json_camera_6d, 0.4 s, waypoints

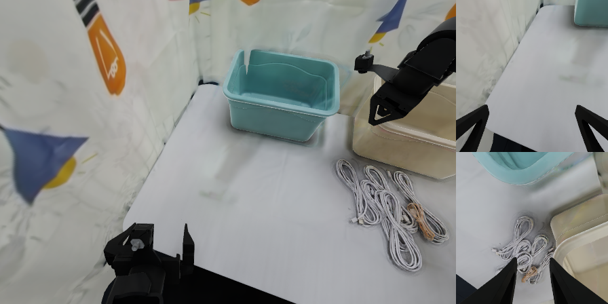R 340 -81 457, 2 51 86, 75 -58 32, 36. L -139 159 413, -7 -47 88, 99 5 11, 99. Base. Camera 557, 0 -50 -86
{"right": {"position": [0.340, -0.081, 0.457], "rotation": [-0.665, -0.638, 0.387, 0.746, -0.581, 0.325], "gripper": 0.036}, "left": {"position": [-0.139, 0.159, 0.413], "rotation": [0.099, -0.883, -0.458, 0.992, 0.054, 0.111], "gripper": 0.099}, "base": [0.000, 0.000, 0.000]}

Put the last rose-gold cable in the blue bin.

{"right": {"position": [0.370, -0.053, 0.439], "rotation": [-0.553, -0.722, 0.415, 0.833, -0.487, 0.263], "gripper": 0.038}, "left": {"position": [-0.139, 0.159, 0.413], "rotation": [0.098, -0.883, -0.459, 0.992, 0.053, 0.110], "gripper": 0.099}, "base": [0.000, 0.000, -0.001]}
